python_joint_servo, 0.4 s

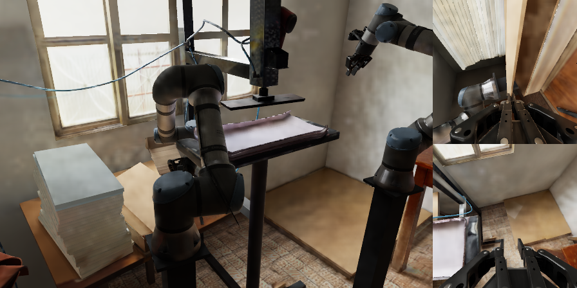R joints -72 -54 -113 -78 83 17, 374 -528 561, 44 1 -90, -1 -100 -1, 32. L joints -102 -140 -89 -117 109 -74, 344 350 147, -82 52 -23, 8 -29 -95, 4. Camera -769 673 824, 85 -37 -38, -40 -92 0
right.servo_j([-1.257, -0.948, -1.969, -1.356, 1.441, 0.290])
right.gripper.move(0.032)
left.servo_j([-1.787, -2.446, -1.550, -2.047, 1.910, -1.289])
left.gripper.move(0.004)

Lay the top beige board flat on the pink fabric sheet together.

left.servo_j([-1.797, -2.452, -1.537, -2.074, 1.917, -1.325])
left.gripper.move(0.000)
